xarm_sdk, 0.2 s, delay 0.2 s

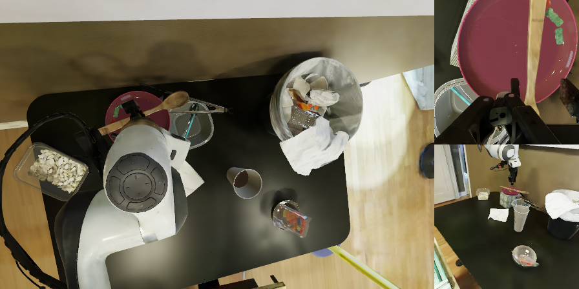R 800 172 232, 27 9 -96, 89 34 29, 46. Camera 761 100 821, -6 -20 -98, -7 -98 21
arm.set_servo_cartesian([800.0, 172.4, 232.0, 163.3, 1.0, 110.6])
arm.set_gripper_position(447)

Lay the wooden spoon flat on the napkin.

arm.set_servo_cartesian([813.1, 172.6, 219.6, 163.4, 2.1, 109.6])
arm.set_gripper_position(446)
